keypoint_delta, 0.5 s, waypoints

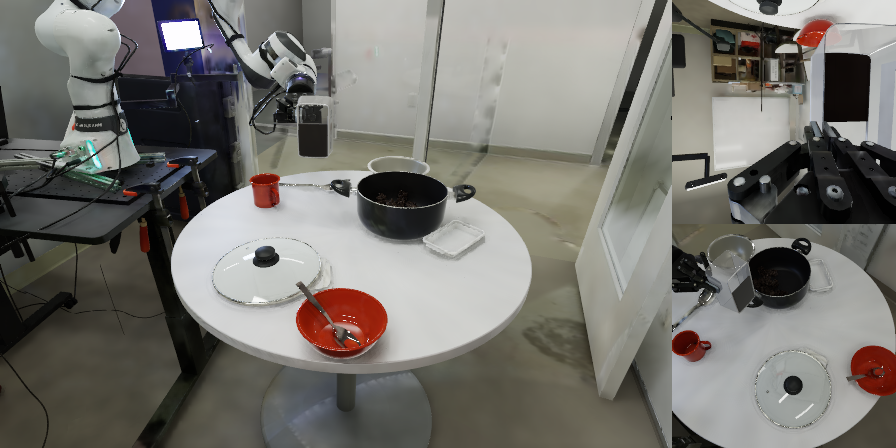R -93 252 1016, 3 24 -97, 100 0 3, 3. Camera 549, 0 48 88, 100 0 0

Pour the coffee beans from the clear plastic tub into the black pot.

R480557493465517511455516504
